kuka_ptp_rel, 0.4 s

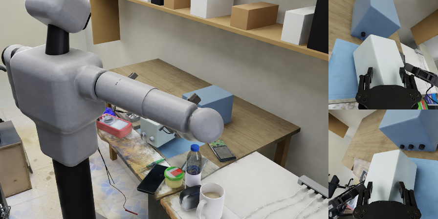R joints 25 86 -66 -128 111 -11 -6, 392 -176 139, 74 52 -43, 14 -74 -66, 58. L joints -19 31 56 -117 -83 12 32, 398 -92 138, 61 -70 -38, -37 -67 65, 60. Camera -657 -843 831, 74 49 -47, 56 -83 1

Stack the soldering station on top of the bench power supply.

R: PTP_REL {A1 1.64, A2 -1.53, A3 1.13, A4 1.98, A5 1.60, A6 3.63, A7 -0.38}
R: GRIP(53.7)
L: PTP_REL {A1 -0.22, A2 -1.59, A3 -1.85, A4 1.25, A5 -1.15, A6 1.85, A7 0.91}
L: GRIP(55.8)
